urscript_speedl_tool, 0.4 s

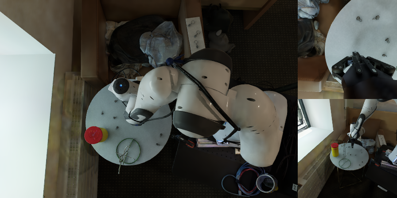R -109 1067 165, 1 100 0, 19 -1 -98, 12. Camera 1011, 0 99 15, 100 0 0

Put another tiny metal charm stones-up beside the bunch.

speedl(in_tool([0.002, 0.000, -0.001, 0.00, 0.00, 0.00]), a=5)
rq_move(254)
